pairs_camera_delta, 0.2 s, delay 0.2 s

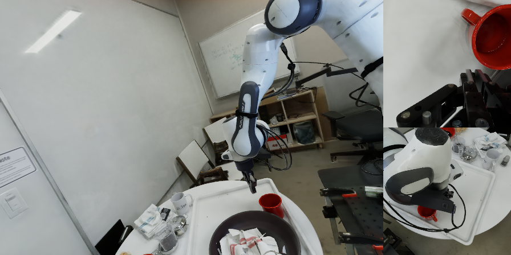R 272 278 825, 35 92 20, 8 18 -98, 9. Camera 649, -34 -92 -21

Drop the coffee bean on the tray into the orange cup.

position x=+36 y=-15 z=-39 rotation rx=-2.8 ry=-10.1 rz=-2.3 grip=-9
